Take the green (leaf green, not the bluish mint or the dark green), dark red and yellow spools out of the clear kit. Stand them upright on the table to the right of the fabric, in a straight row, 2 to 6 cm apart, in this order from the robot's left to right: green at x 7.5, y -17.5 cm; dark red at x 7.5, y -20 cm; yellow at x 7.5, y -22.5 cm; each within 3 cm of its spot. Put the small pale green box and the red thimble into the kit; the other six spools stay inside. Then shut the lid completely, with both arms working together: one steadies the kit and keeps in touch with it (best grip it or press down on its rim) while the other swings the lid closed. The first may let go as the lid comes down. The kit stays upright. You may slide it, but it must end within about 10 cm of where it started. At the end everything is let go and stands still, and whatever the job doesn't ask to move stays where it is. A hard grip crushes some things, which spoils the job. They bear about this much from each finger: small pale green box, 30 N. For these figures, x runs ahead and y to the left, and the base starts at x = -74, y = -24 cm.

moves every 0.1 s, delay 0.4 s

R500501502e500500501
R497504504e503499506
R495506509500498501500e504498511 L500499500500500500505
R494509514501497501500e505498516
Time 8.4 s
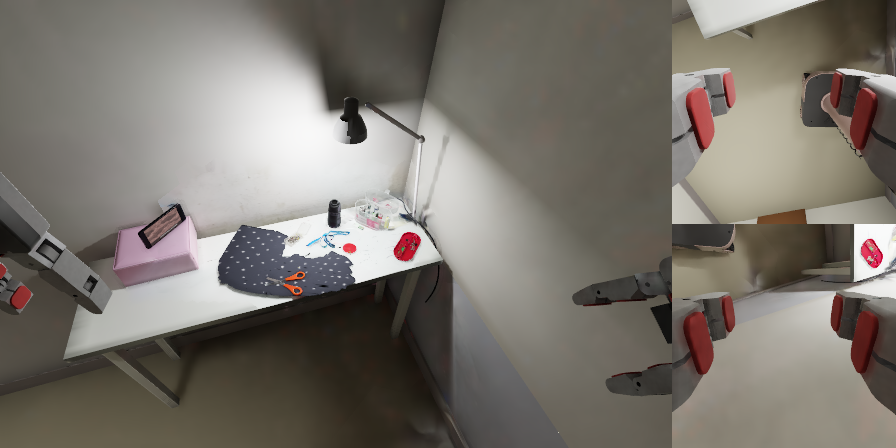C546 R605619304501596529497471596105e590490223 L394614315499600503600501499105e371561292 E500547

R493511519501498501500e506498522
R489514523501497502500e508499528
R486518527502496503500e509501533
R483521530503496504500e510503537
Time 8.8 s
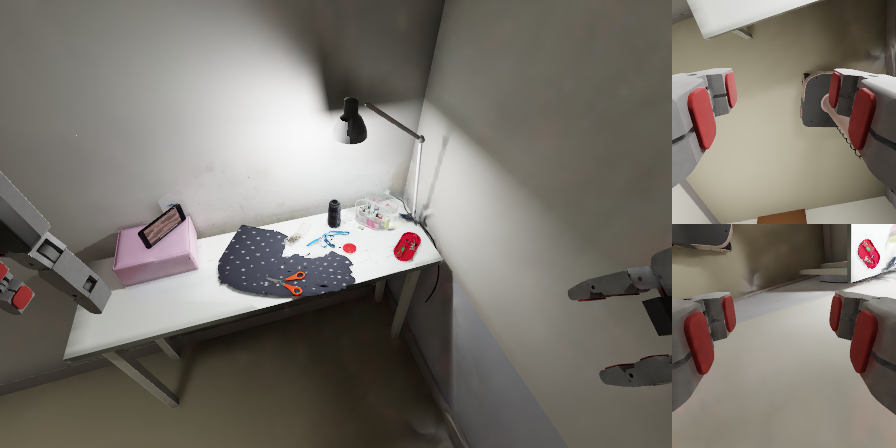C546 R605620308501595531495469595105e590490227 L394614315499600503600501499105e371561292 E500547

R479524532503496504500e511506541
R474527533503496506500e512510544
R470530532503495508500e514514547
R467532531503497509500e514519548
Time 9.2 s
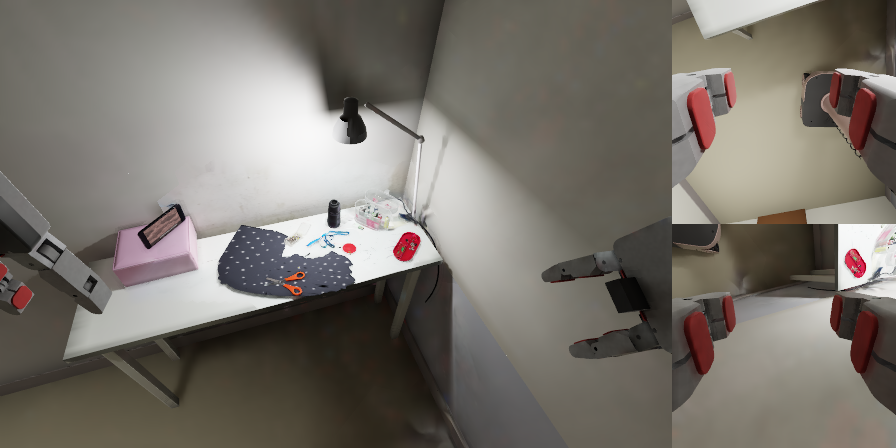C546 R600626321497594535491465593106e593490239 L394614315499600503600501499106e371561292 E500547

R463534530503498510500e514524548
R461535527503498511500e515530548
R460535524504499513500e516535545
R460535521504501514500e517541543
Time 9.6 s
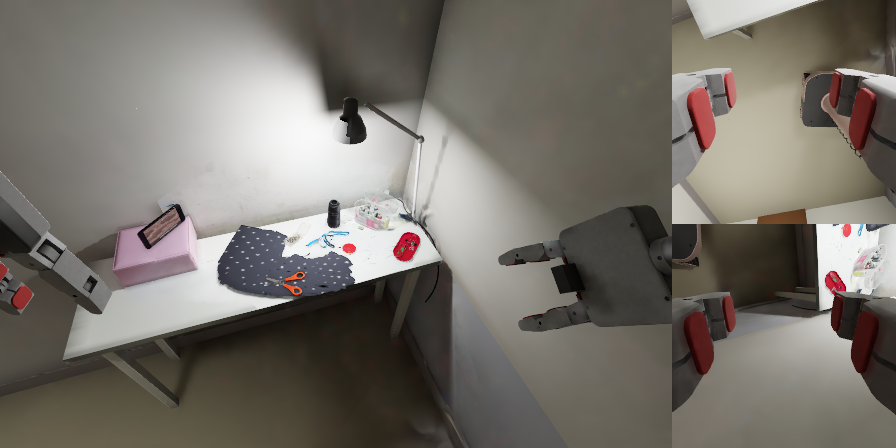C546 R589636337486590541488458590106e598495258 L394614315499600503600501499105e371561292 E500547

R462534517503502515500e516545539
R465531515504504516500e515549535
R470530509504504516500e515553530
R476528506503506516500e516554524
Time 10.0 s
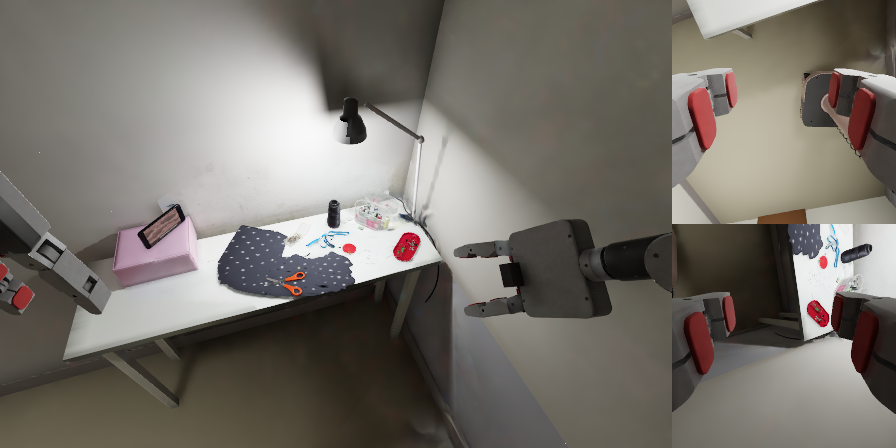C546 R572650351470583547494449586106e603508278 L394614315499600503600501499105e371561292 E500547

R483525504503507515500e516555517
R490523500503509515500e515555511
R497521497503510514500e515555506
R503520493502510513500e514554501
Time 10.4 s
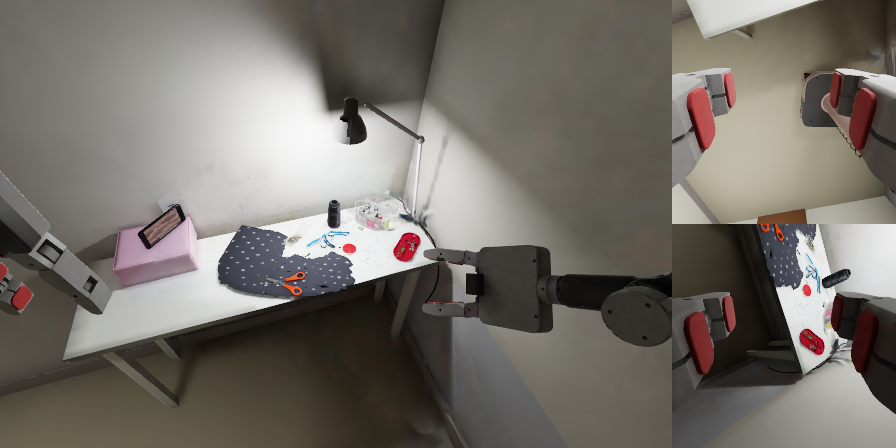C546 R557662359454570555511443581106e609530292 L394614315499600503600501499105e371561292 E500547

R510517491502511513500e514551496
R515515488503511512500e513549492
R519514485502510510500e512545488
R522512484502510509500e512539486
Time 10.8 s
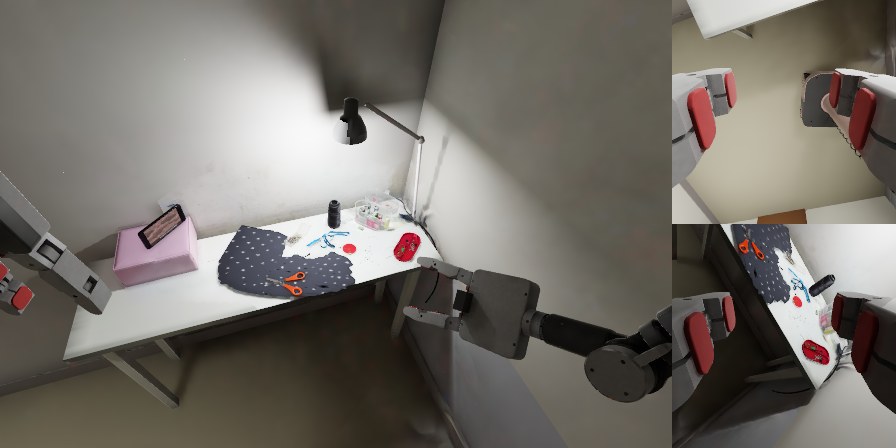C546 R552670360447555565533443575106e616553297 L394614315499600503600501499104e371561292 E500547

R524509483502510508500e511536484
R525508481501510507500e510531483
R524506482501509505500e509527484
R522505483501507504500e508522485
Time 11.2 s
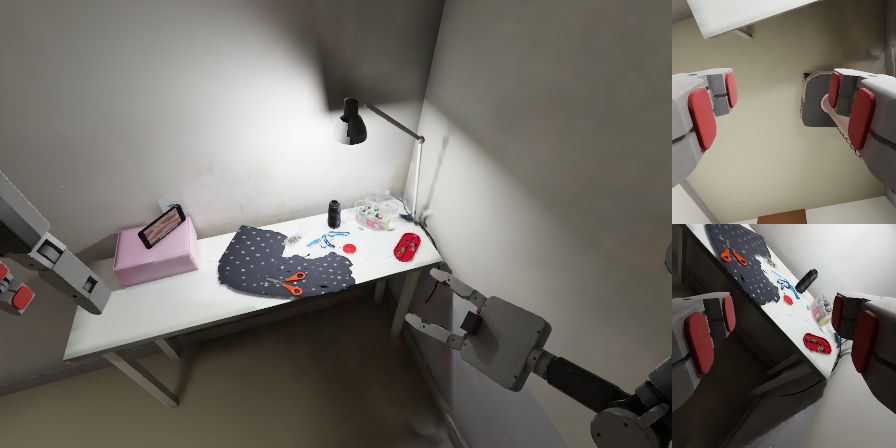C546 R558674355449542575553447566106e621573293 L394614315499600503600501499105e371561292 E500547

R521503486501506504500e507519486
R517503488501505503500e505515488
R513502491500504502500e504511491
R509502494500503501500e503505495
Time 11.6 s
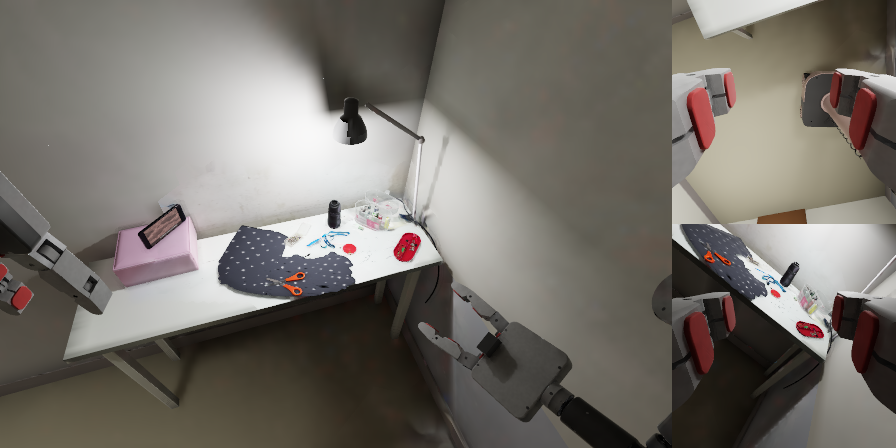C546 R567676349456534583566451556106e624586287 L394614315499600503600501499106e371561292 E500547

R505501498e501503497
R503502499
R503501500
R503501500
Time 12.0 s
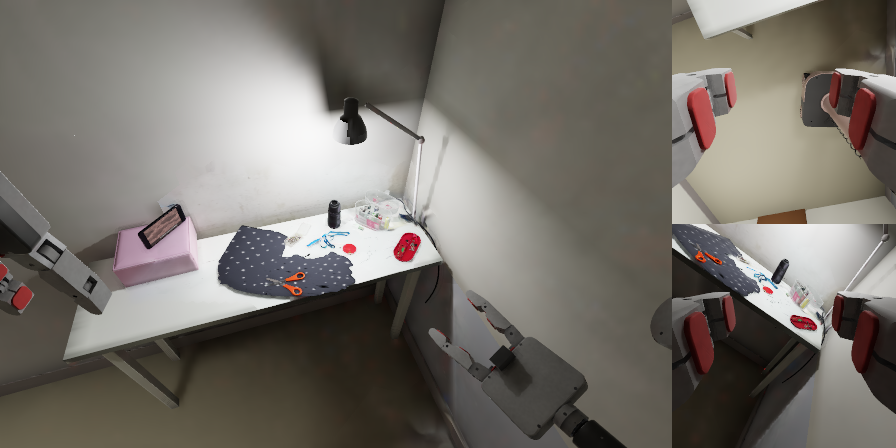C546 R573676345459531586571452551106e626592283 L394614315499600503600501498105e371561292 E500547

R503501500
R503501500
hold
hold
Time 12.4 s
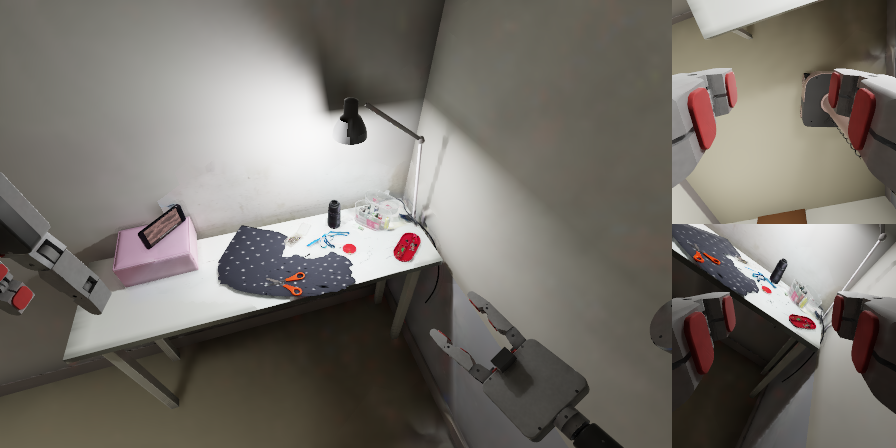C546 R573676344460531586572452551106e626593282 L394614315499600503600501498105e371561292 E500547

hold
R500500500e500499500
R498499501e500500500
R497498503500502500500e498502499
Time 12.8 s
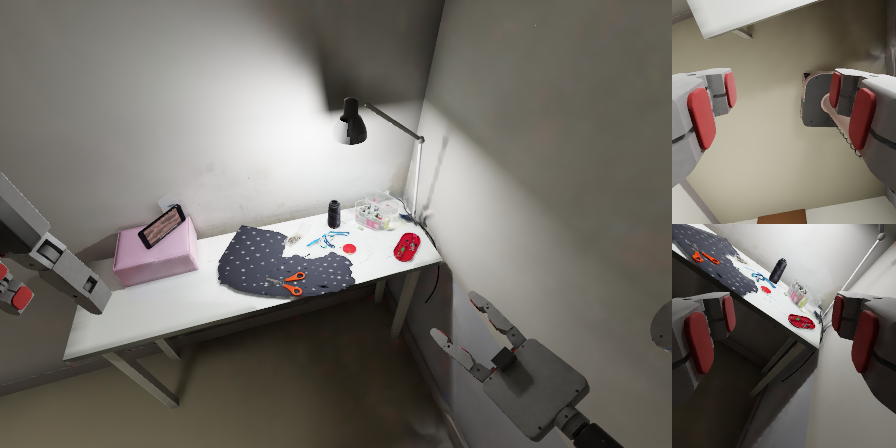C546 R573676344460531586572452550106e626593282 L394614315499600503600501498106e371561292 E500547

R495497505501504500500e497505498
R493497505502505501500e496507496
R493497505502505501500e495508496
R492496507501506500500e494507497
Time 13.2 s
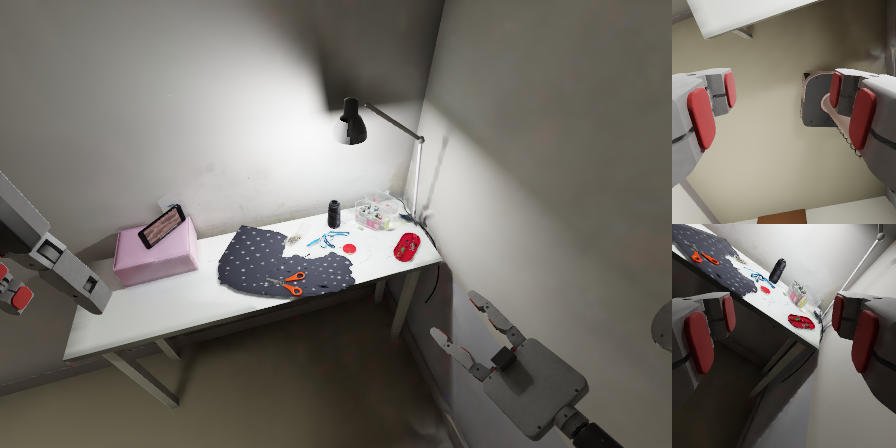C546 R573676345461531587573453550106e626593282 L394614315499600503600501498105e371561292 E500547

R491496508501507500500e493508496
R491496507500508500500e492510495
R492496507500509500500e491510494
R491496508499510500500e489512493
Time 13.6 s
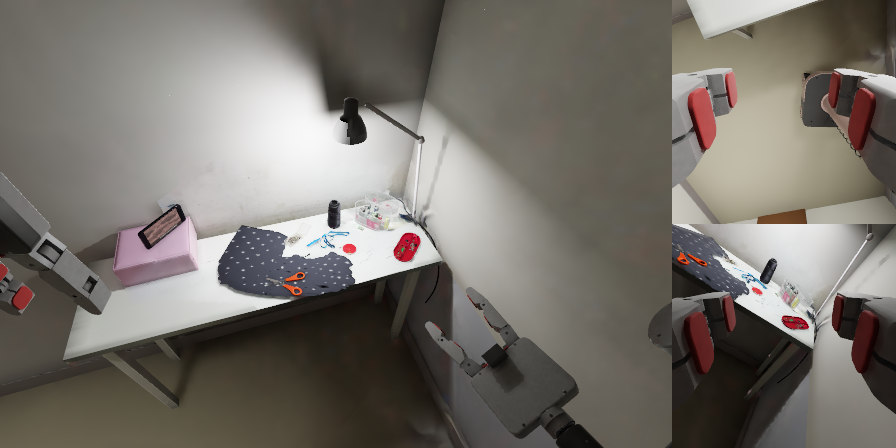C546 R571674347467528590576451543106e625596280 L394614315499600503600501498105e371561292 E500547

R492497507498511500500e489512493
R492497507497511500500e487512493
R493498506496511500500e487512493
R493498505495511501500e486512492
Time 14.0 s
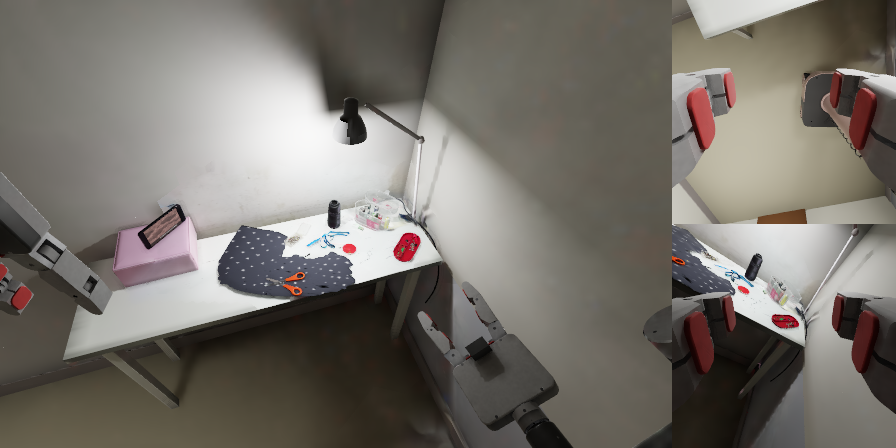C546 R568672351480528594581450532106e621600278 L394614315499600503600501499106e371561292 E500547

R494500503494511500500e485511492
R494501503493510500500e484511492
R494502502491510501500e485510492
R496503501490510501500e483510492
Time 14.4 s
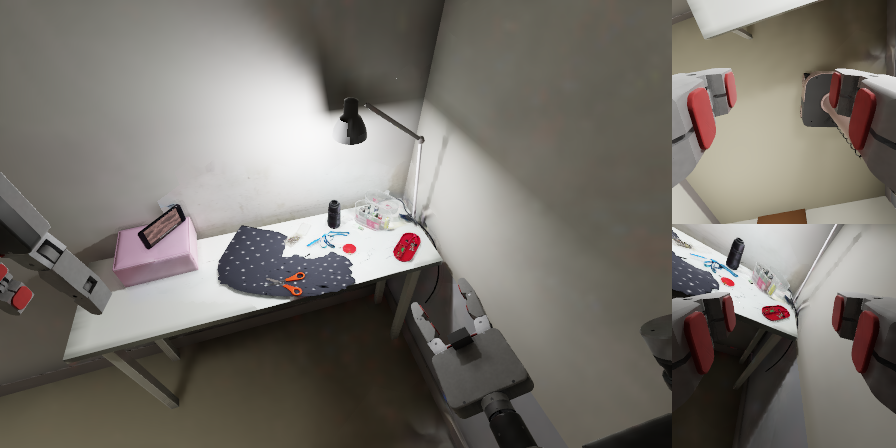C546 R565671354496533594585451520106e616605275 L394614315499600503600501499105e371561292 E500547

R496503500489509502500e483509492
R496503499488508503500e483508492
R496504499488508503500e482508492
R497504499488507503500e480507493
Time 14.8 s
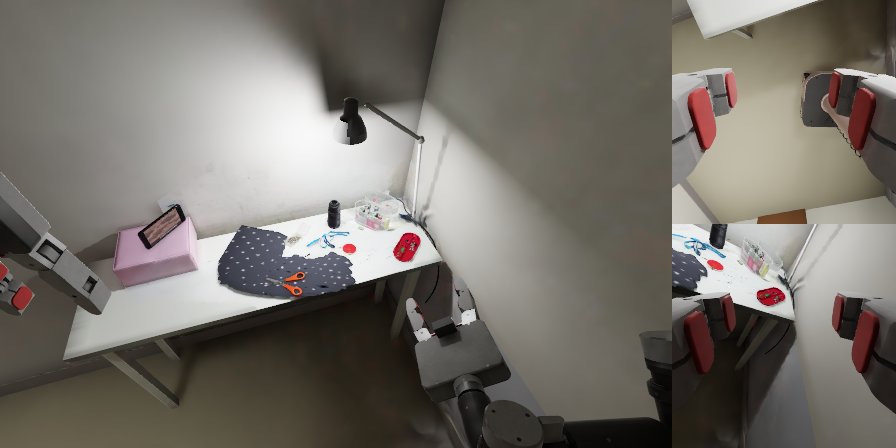C546 R563672355511544589587452513106e609609271 L394614315499600503600501499104e371561292 E500547

R497504498487506504500e483506494
R498504498487505505500e483505494
R499504498488504506500e485505494
R501505497488504506500e485504494
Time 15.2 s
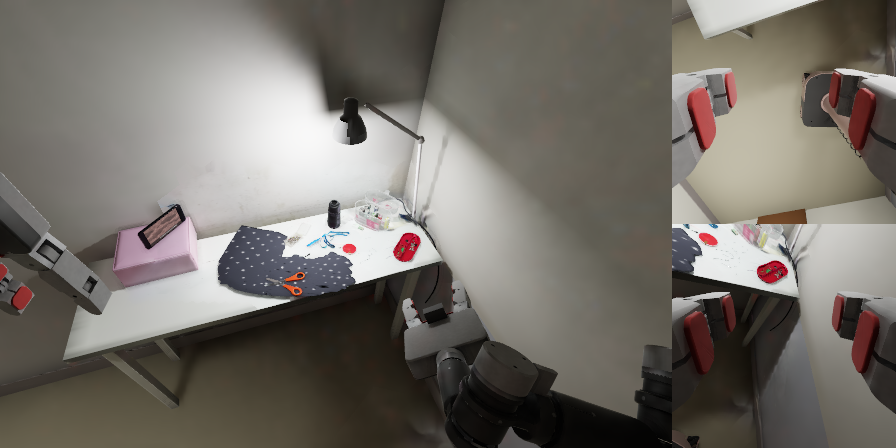C546 R562674355520560578589456510106e601613268 L394614315499600503600501499105e371561292 E500547

R503504498489503506500e485503495
R503504498490502507500e487503495
R505504498491502507500e488502496
R507504497491502507500e489502497
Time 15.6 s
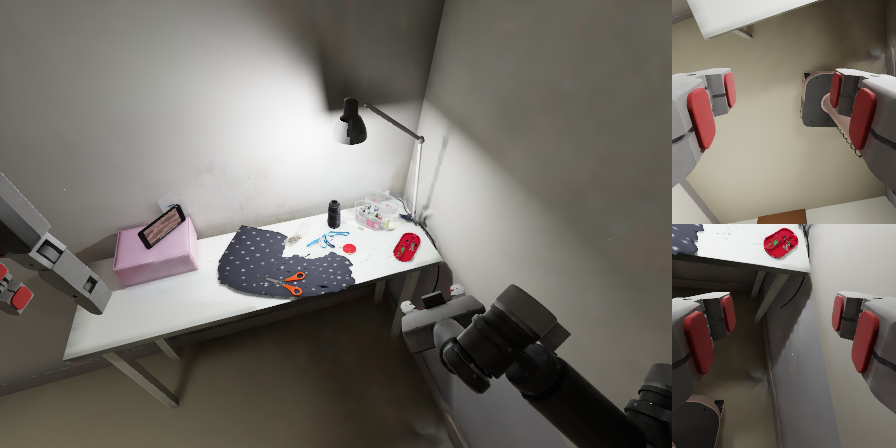C546 R562676354521575563593464512106e594615265 L394614315499600503600501499105e371561292 E500547

R509504497492501507500e489502497
R511505497493501507500e491502496
R512505497494502507500e492501497
R513505497495502506500e493501498
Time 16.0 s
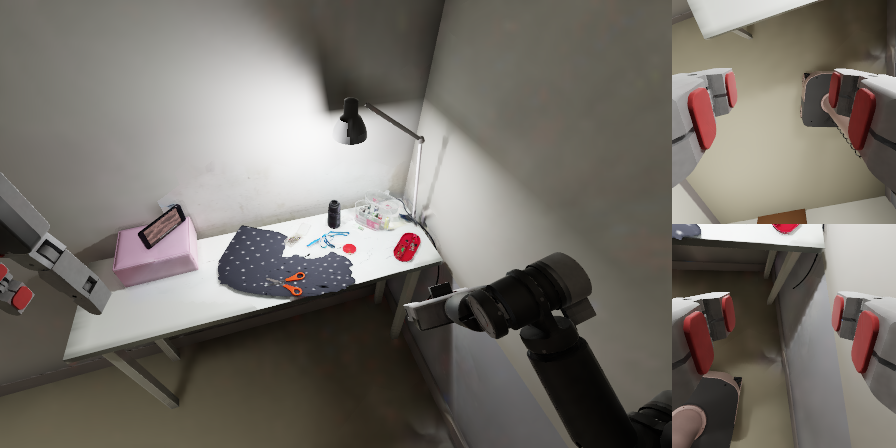C546 R564678353514585550596475514106e588616263 L394614315499600503600501499104e371561292 E500547

R514505496496501506500e493501497
R514505496497501505500e494502497
R514506495497501505500e495501498
R514506495497501504500e496501499
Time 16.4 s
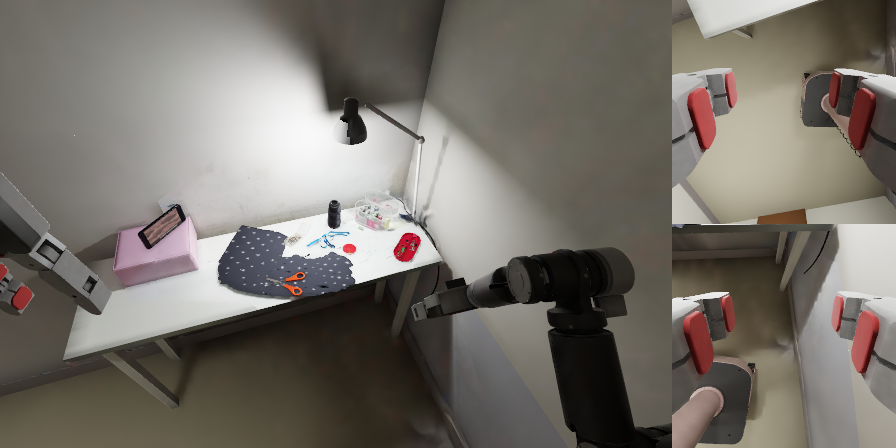C546 R568680351506591540598487515106e584617262 L394614315499600503600501499105e371561292 E500547

R515506494498502503500e497501499
R513505495498501503500e497501498
R511504495498501503500e497500500
R509503496e498501498
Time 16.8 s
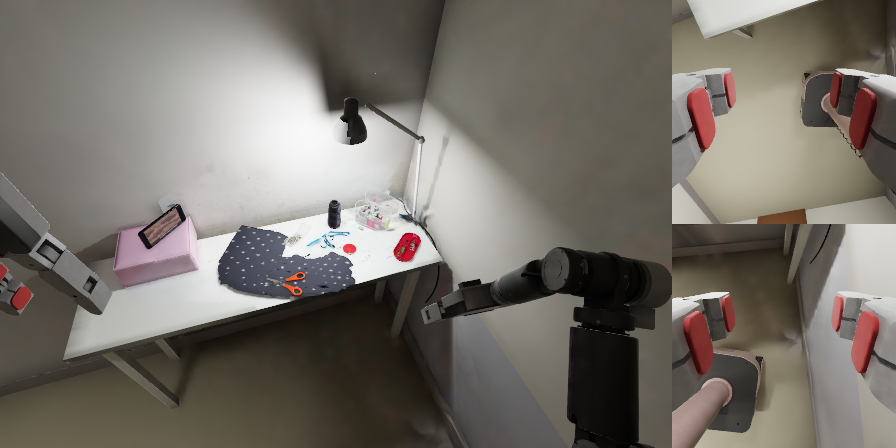C546 R575682349500593536599495515106e582617261 L394614315499600503600501499105e371561292 E500547

R508504496500500501500e499501498
R505503497500500501500e499501499
R503501498e499500501
Re500499502
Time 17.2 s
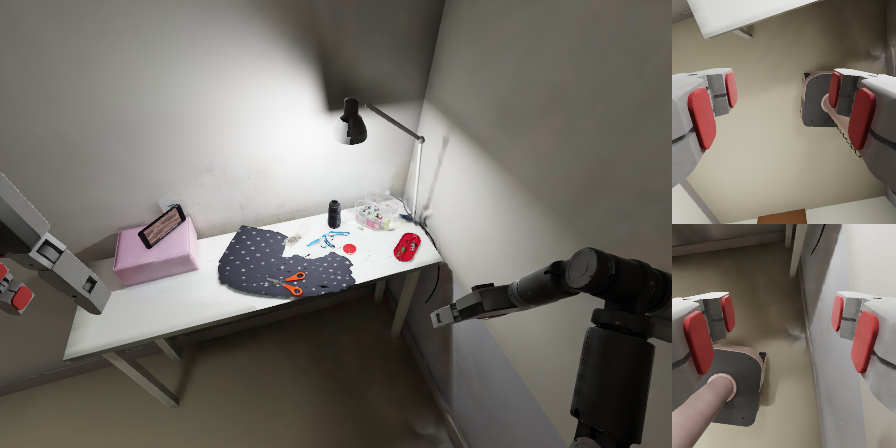C546 R580684347496594533599499513106e581618261 L394614315499600503600501499104e371561292 E500547

hold
hold
hold
hold
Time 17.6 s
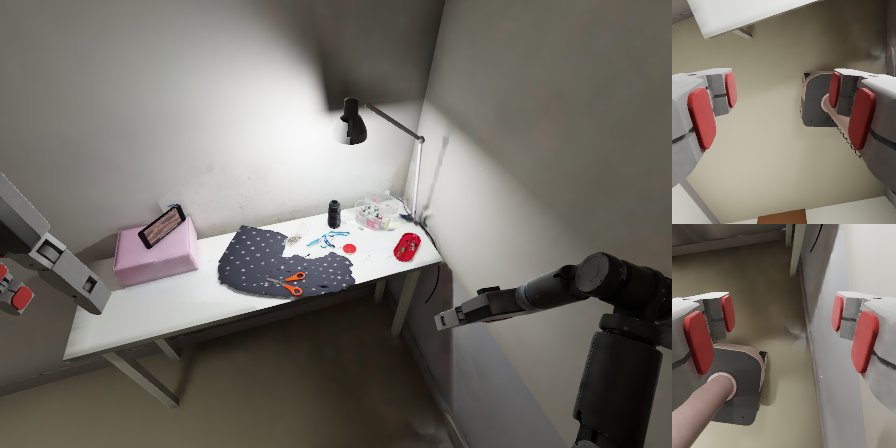C546 R582685346495594533599500513106e580618260 L394614315499600503600501499105e371561292 E500547

hold
hold
hold
L500502501e500501500
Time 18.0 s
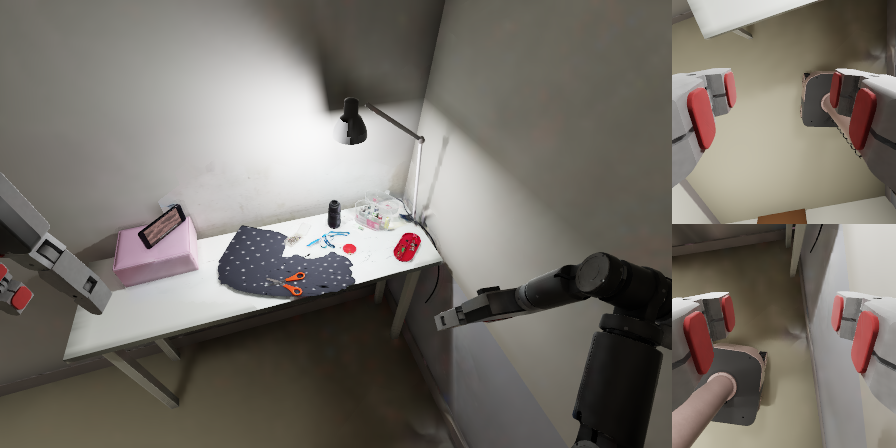C546 R582685346495594533599500513106e580618260 L394614315499600503600501499105e371561292 E500547

L502507502e503505501
L505512504499501502500e507510503
L509519505499502503500e512514504
L511525505499503503500e514520504
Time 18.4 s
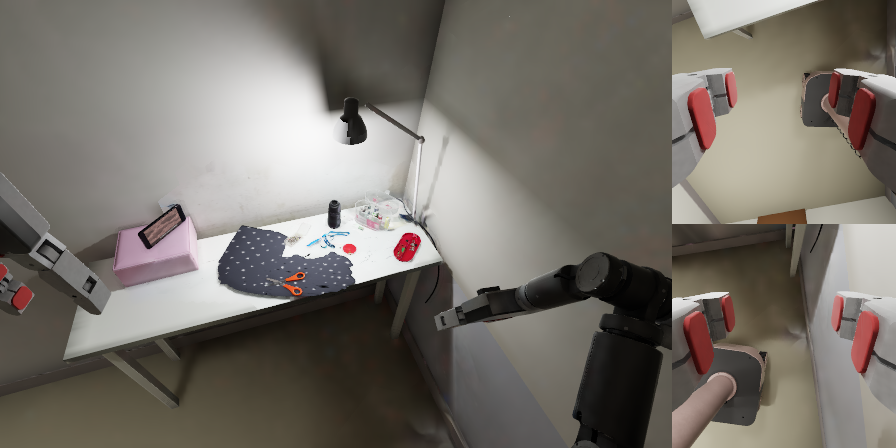C546 R582685346495594533599500513106e580618260 L393614315499600503600501499105e371561292 E500547

L514530506498503503500e517524503
L517535506498504503500e520528502
L521538505499505503500e522531500
L524539503500506502500e524533497
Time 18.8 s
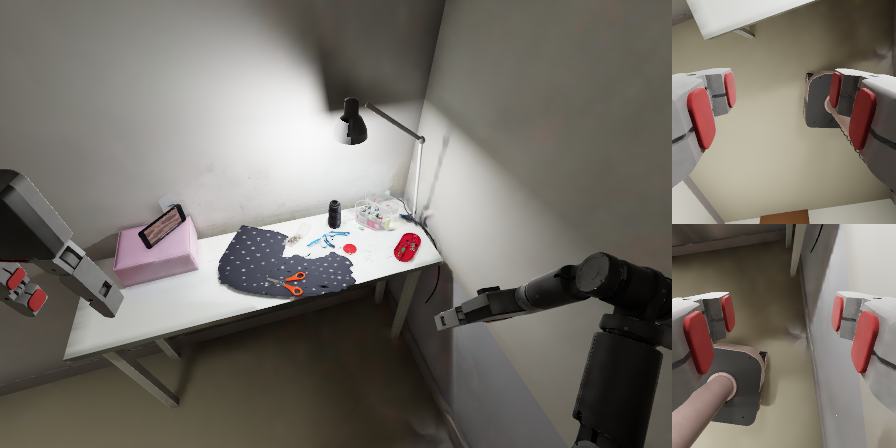C546 R582685346495594533599500513106e580618260 L396620317496600502600504497106e375566293 E500547

L527540501501507502500e526535494
L532540500501507501500e528535491
L536539498502508500500e529534488
L538536496502508499500e530533484
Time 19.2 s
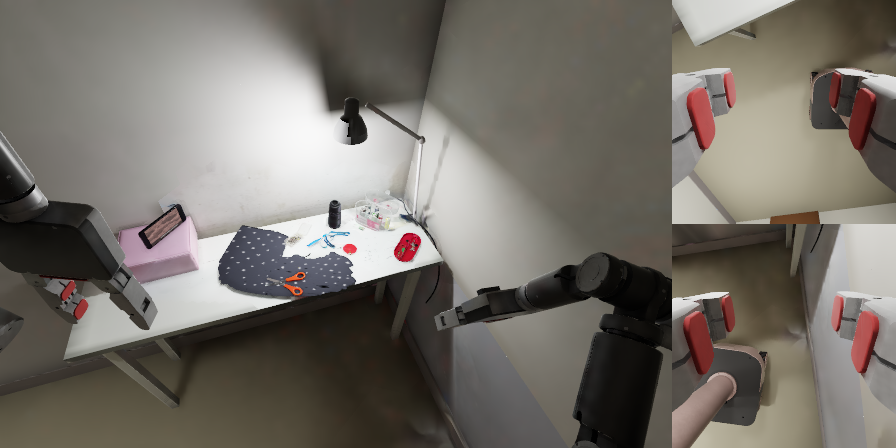C546 R582685346495594533599500513106e580618260 L404636320492600501599508491105e384578293 E500547

L541532494503508498500e530531482
L543528493504507497500e529529479
L543524491503507496500e529525478
L543519490503506496500e528522477
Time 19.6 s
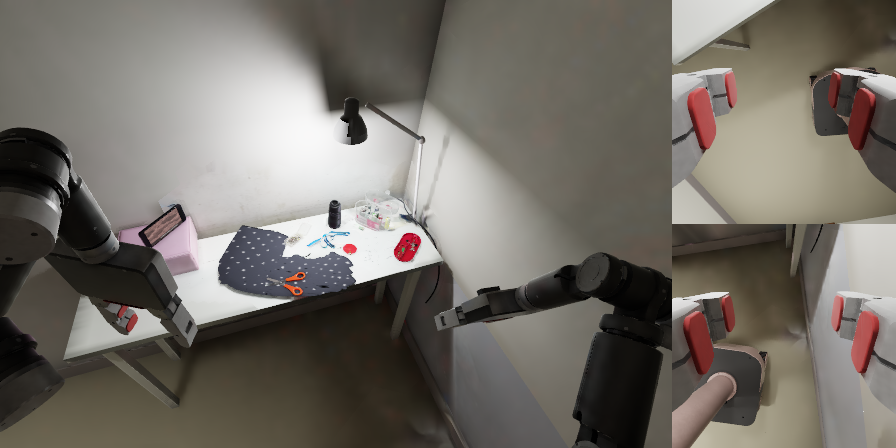C546 R582685346495594533599500513106e580618260 L418652321491599505597510480105e396593289 E500547

L540513491504505496500e525518478
L537509491504504495500e522516478
L533506492504503495500e519513479
L529503493503503495500e517509482
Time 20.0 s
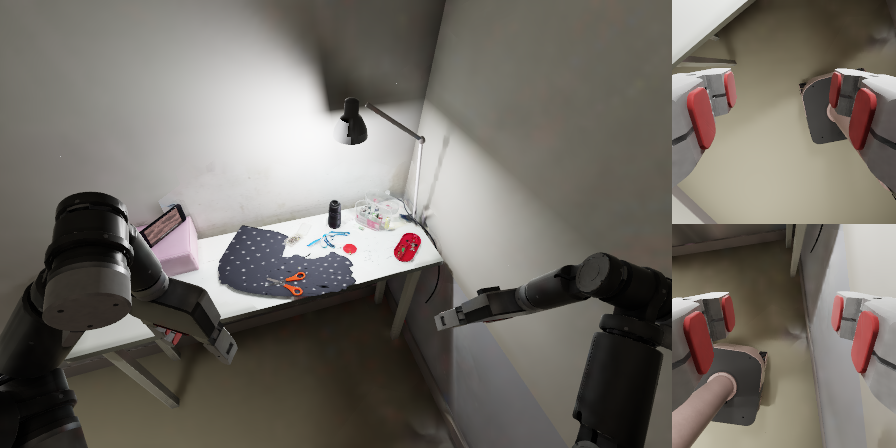C546 R582685346495594533599500513106e580618260 L436664318496599512595507470106e409605281 E500547

L523501494502502496500e514506486
L516500496502501498500e510504490
L509500498e505502494
L503500499e502501498
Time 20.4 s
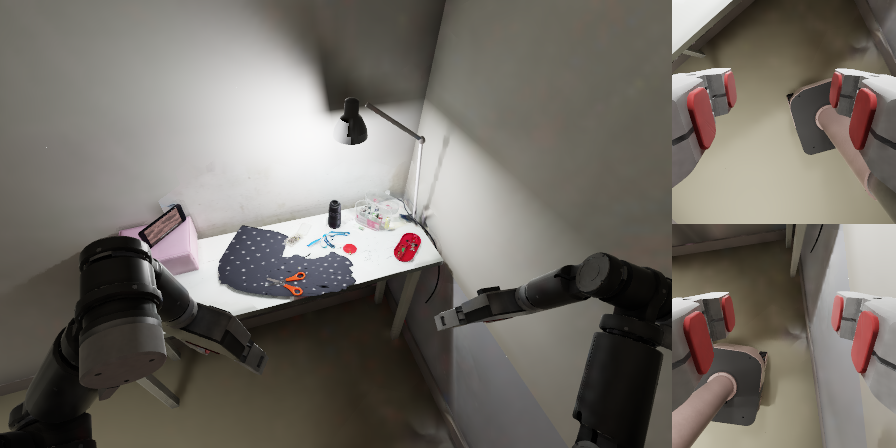C546 R582685346495594533599500513106e580618260 L451667316504598518594503465105e418611272 E500547

hold
hold
hold
hold
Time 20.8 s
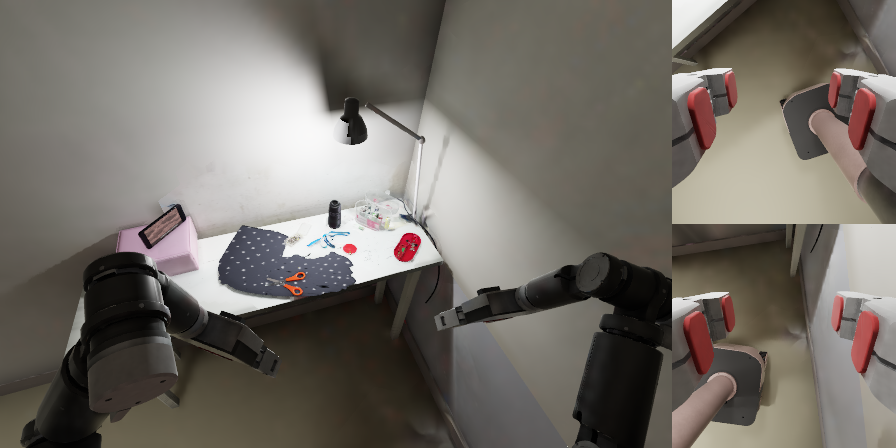C546 R582685346495594533599500513106e580618260 L457667315507598521593501464105e422612268 E500547

hold
B505502500
B509504500
B514505499
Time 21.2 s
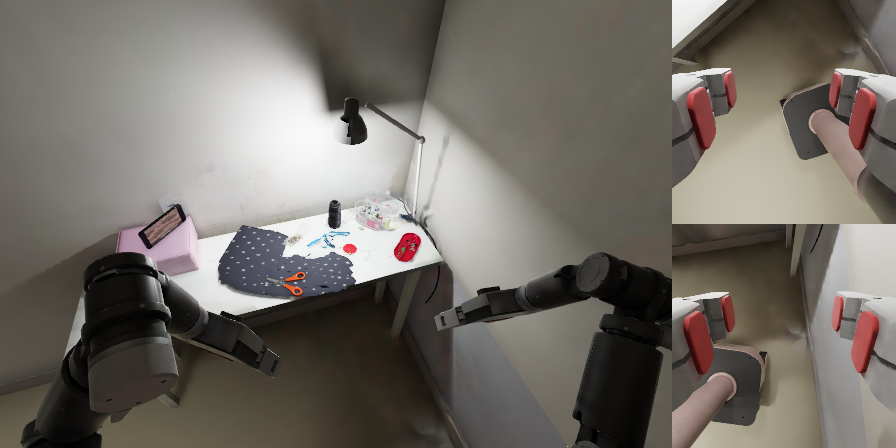C546 R582685346495594533599500513106e580618260 L457667315507598521593501464106e422613268 E500547

B517506499
B518507500
B518507500
B517507499
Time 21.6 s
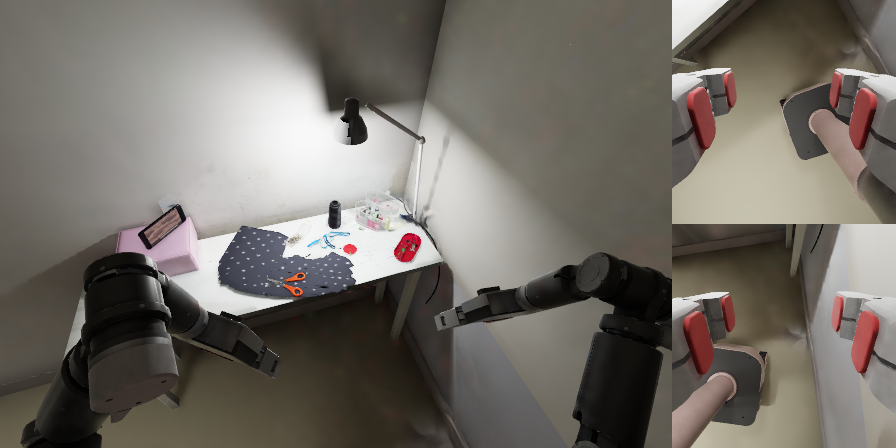C546 R582685347495594533599500513106e580618261 L457667315507598521593501464105e422613269 E500547

B517507499
B517507499
B517507499
B517507500
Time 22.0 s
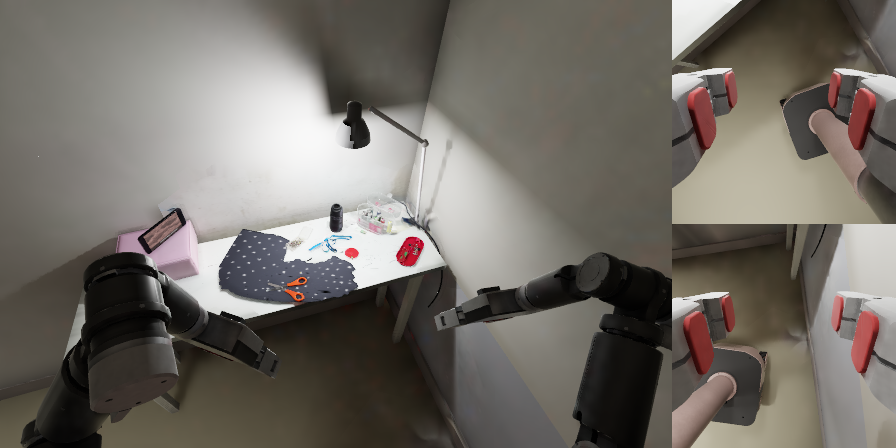C546 R582683349495594533599500513106e581616263 L458665317507598521593501464105e422610271 E500547

B517507500
B517507499
B518507499
B518507500
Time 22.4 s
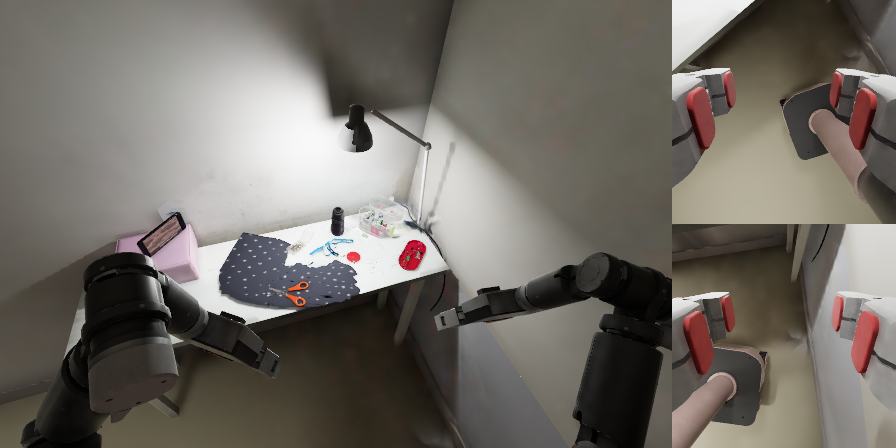C546 R579679344495594533599500513106e577612258 L454662314507598521593501463106e418607267 E500547

B518507500
B518507499
B517507499
B517507499
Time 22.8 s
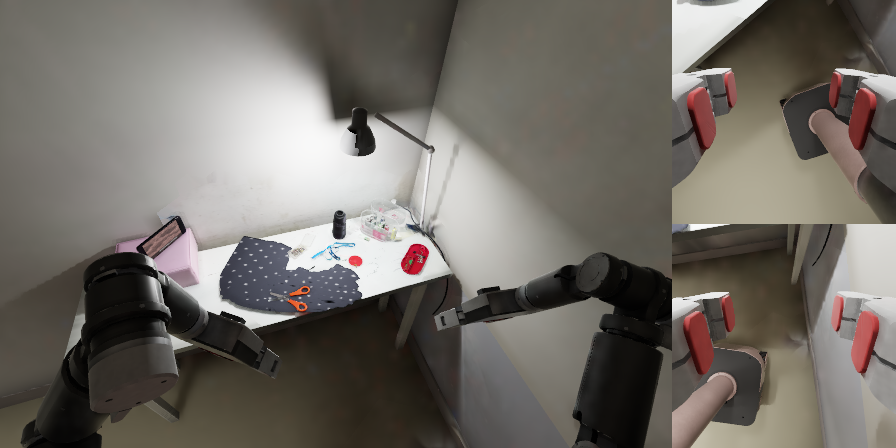C546 R580684347495594533599500513106e578617261 L455667316507598521593501463104e420612270 E500547

B517507499
B517507500
B517507500
B517507500
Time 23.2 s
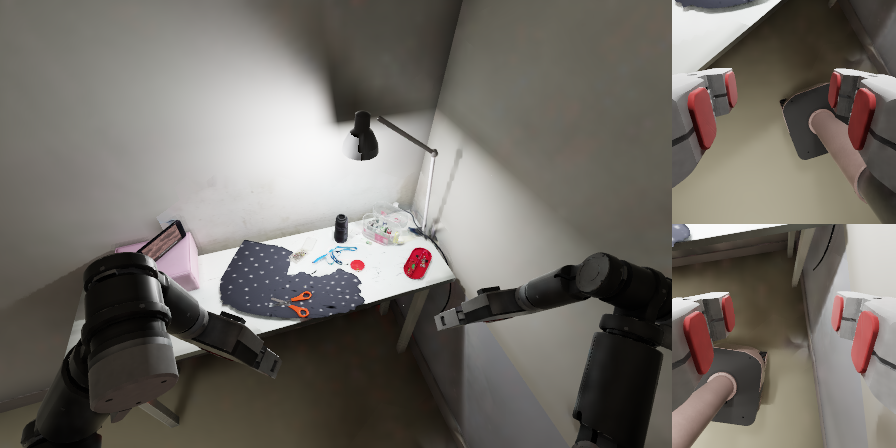C546 R584685348495594533599500513106e583618262 L460667317507598521593501464105e424612270 E500547

B518507499
B518507499
B518507499
B517507499
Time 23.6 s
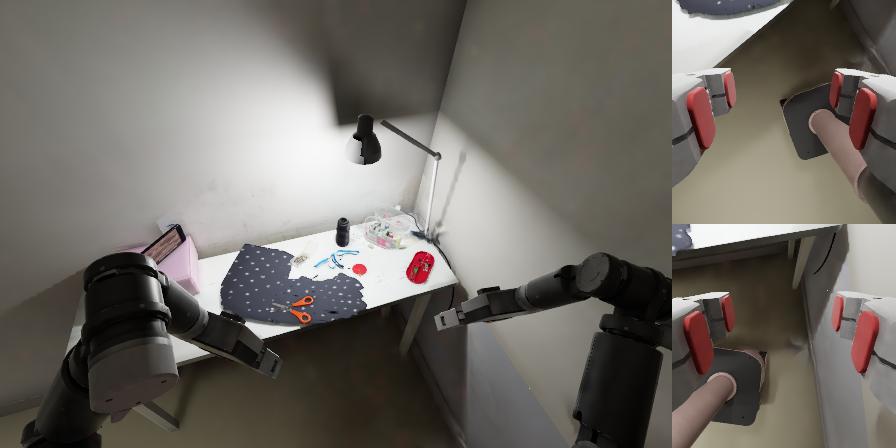C546 R584683346495594533599500513106e582616260 L459665315507598521593501463105e423611269 E500547

B517507500
B517507500
B517507499
B517507499
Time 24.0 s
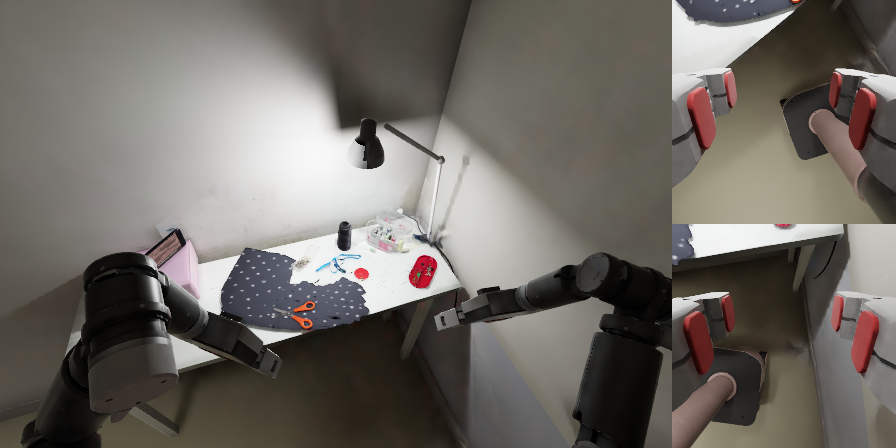C546 R581686350495594533599500513106e580619264 L457668319507598521593501463104e421614273 E500547

B517507499
B518507499
B518507499
B518507500
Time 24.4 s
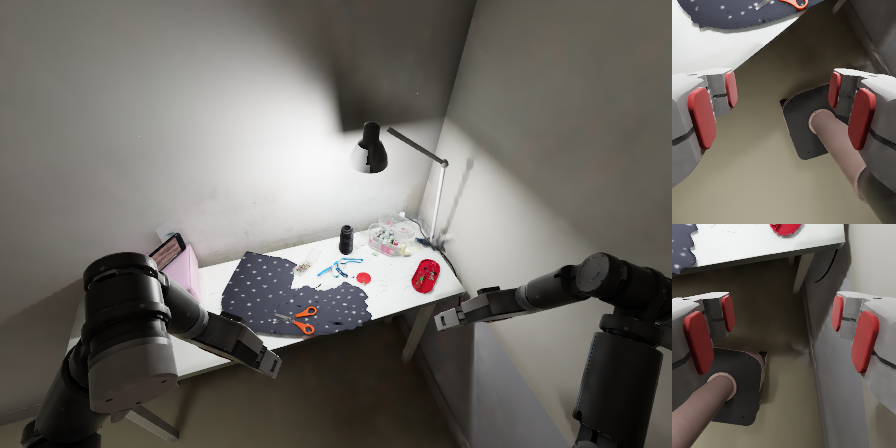C546 R582684350495594533599500513106e580617264 L457666320507598521593501463105e422612273 E500547

B518507500
B517507499
B517507499
B517507500
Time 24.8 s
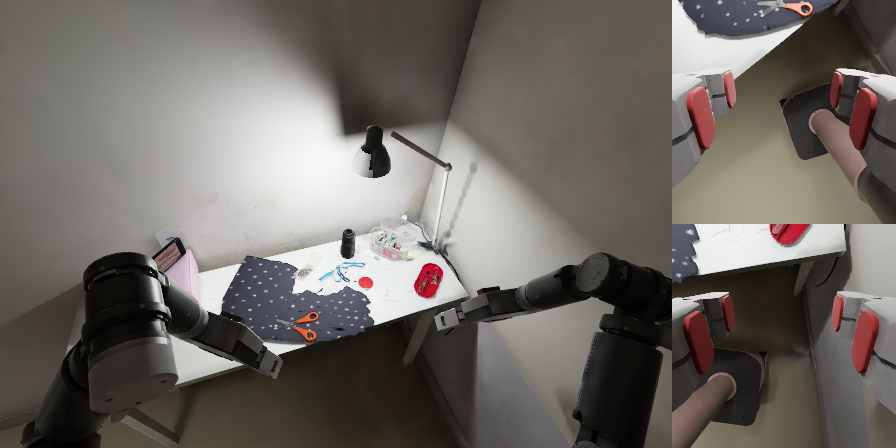C546 R580686345495594533599500512106e578619259 L455668314507598521593501463105e420614268 E500547

B517507500
B517507499
B518507499
B518507499
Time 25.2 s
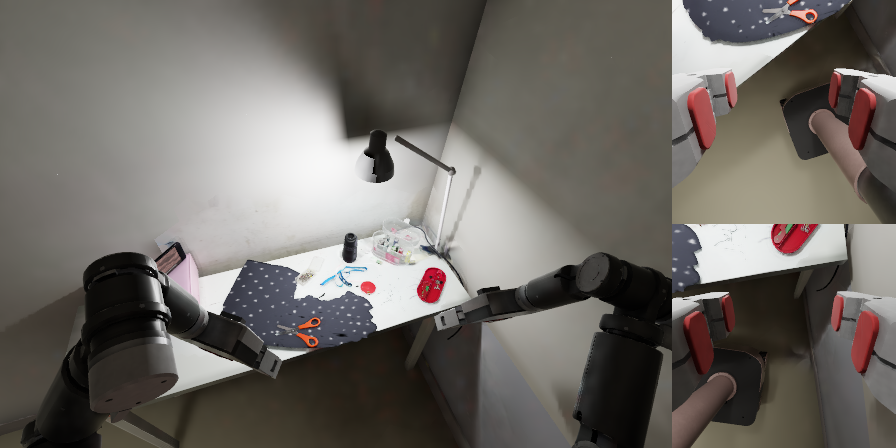C546 R582683347495594533599500513106e580616261 L457665316507598521593501464104e422610269 E500547

B518507499
B517507500
B517507500
B517507499
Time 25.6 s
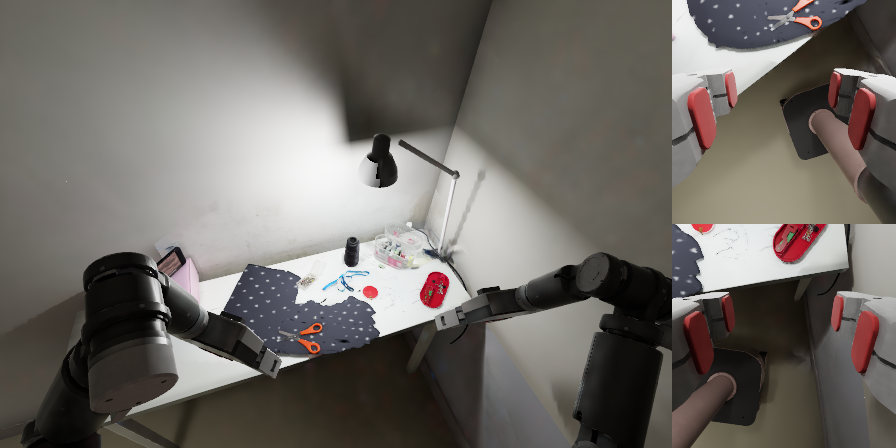C546 R580686347495594533599500513106e579619261 L456668315507598521593501463105e420614269 E500547

B517507499
B517507499
B517507500
B517507499
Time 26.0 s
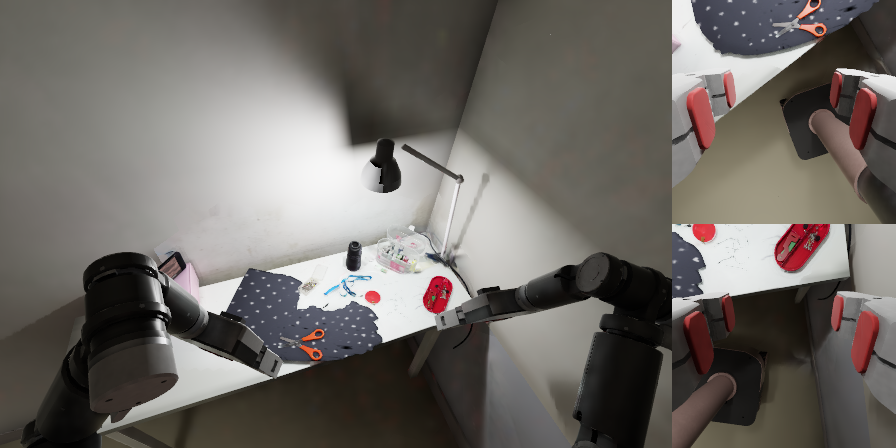C546 R584684349495594533599500513106e582617263 L459666318507598521593501463105e424612272 E500547

B518507499
B518507499
B518507500
B517507500
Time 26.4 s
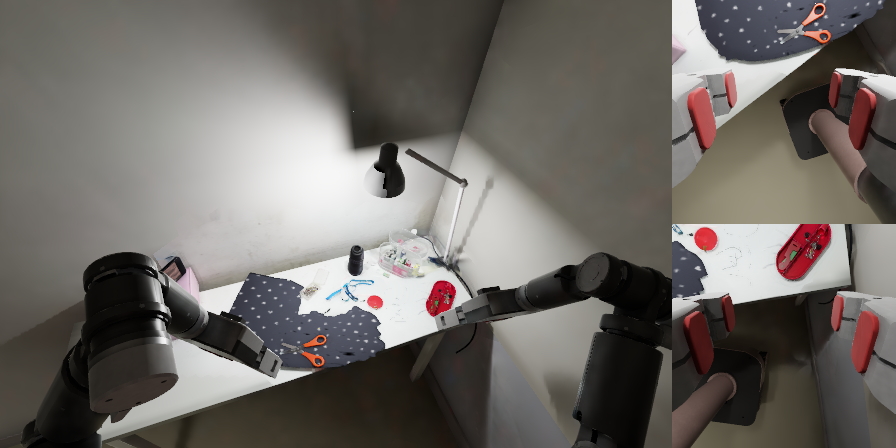C546 R585684344495594533599500512106e583617258 L460666314507598521593501463104e424611267 E500547

B517507500
B517507499
B517507499
B518507499
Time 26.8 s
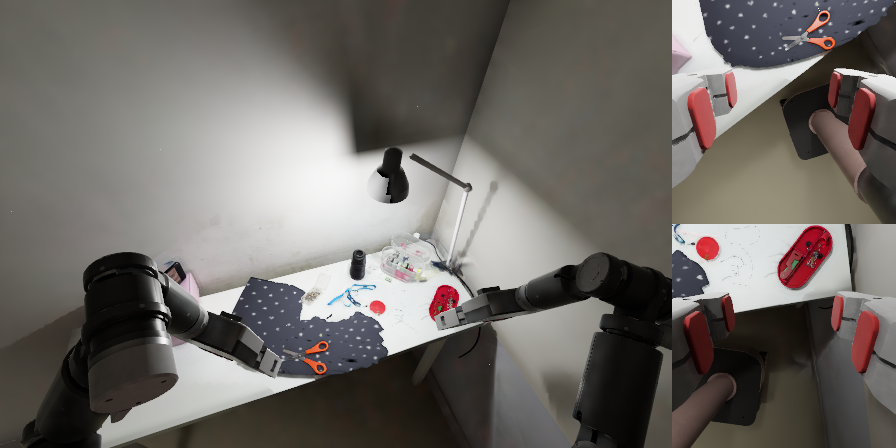C547 R581688346495594533599500513106e580621260 L457671315507598521593501463105e421616269 E500547

B518507500
B518507500
B517507499
B517507499
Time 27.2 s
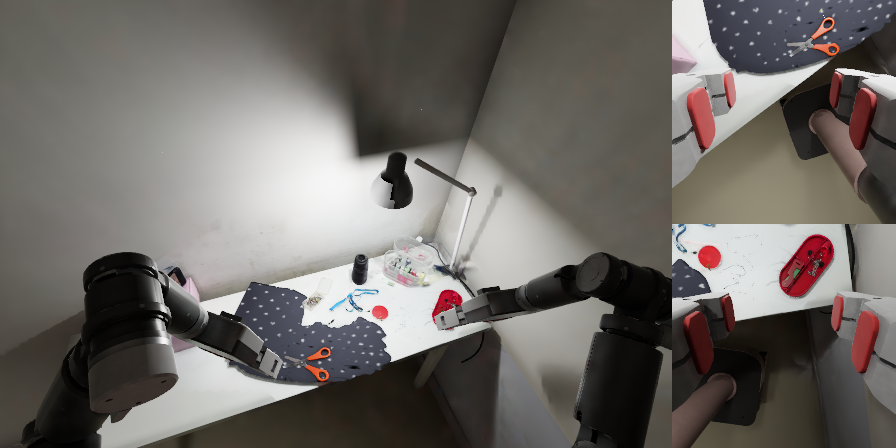C546 R582685346495594533599500514106e581618260 L457667314507598521593501464106e422612267 E500547

B517507499
B517507499
B517507500
B517507500
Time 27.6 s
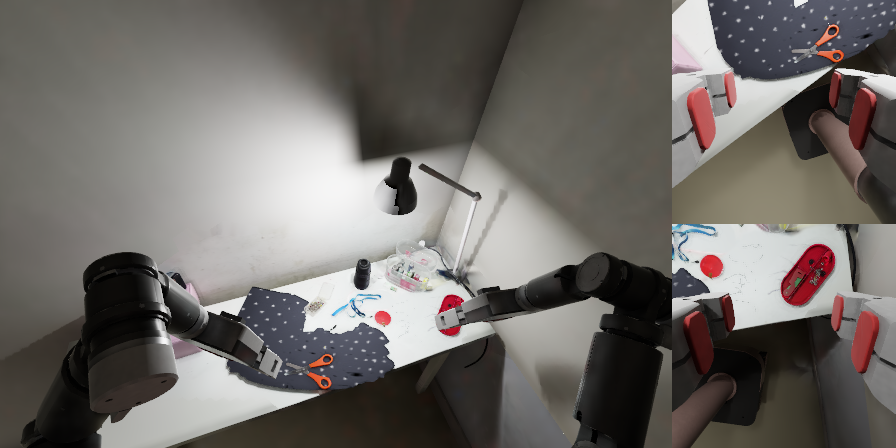C545 R582684347495594533599500512106e579617261 L457666317507598521593501463104e421612271 E500547

B517507499
B518507499
B518507500
B518507500
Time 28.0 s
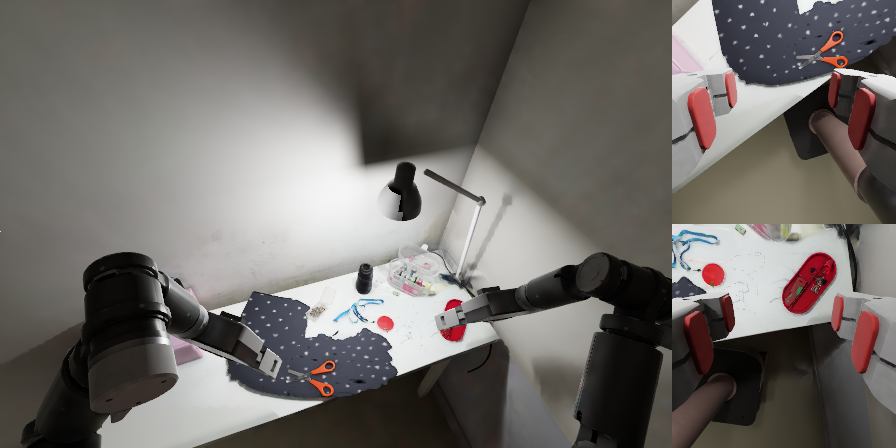C546 R579687349495594533599500513106e577620263 L454669318507598521593501463105e419614272 E500547

B517507499
B517507499
B517507499
B517507499
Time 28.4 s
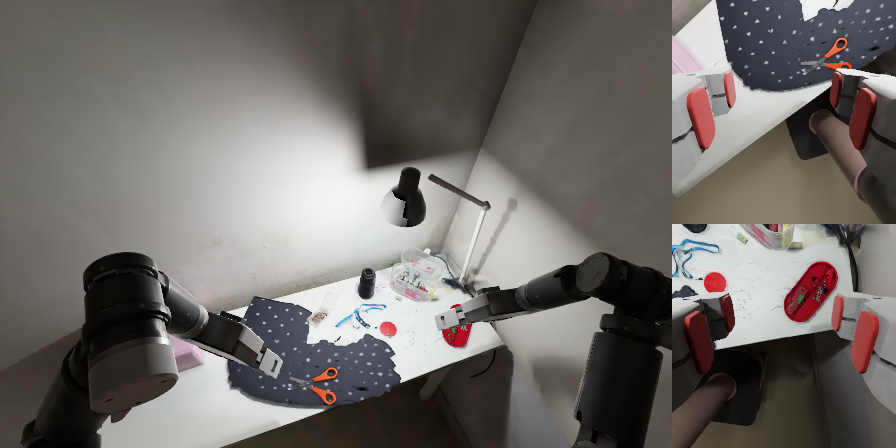C546 R583683348495594533599500513106e581616262 L458665317507598521593501463105e423610270 E500547

B518507500
B518507500
B518507499
B517507499
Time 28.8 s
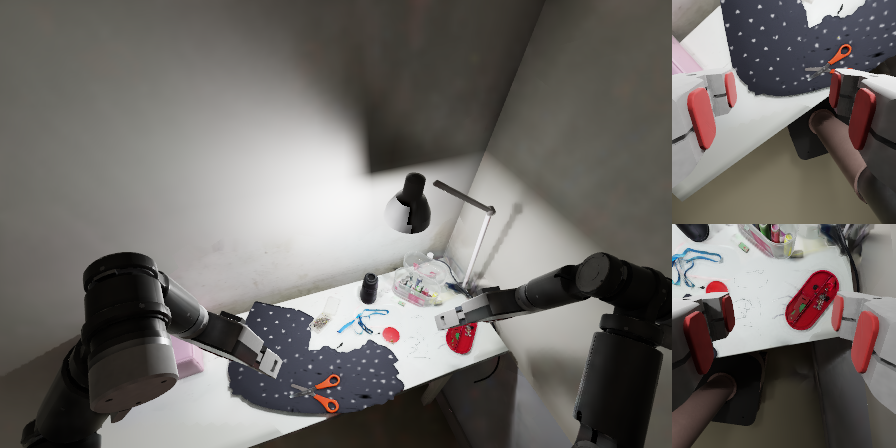C545 R581682350495594533599500513106e579615264 L456664319507598521593501463104e421610273 E500547

B517507499
B517507500
B517507500
B517507499
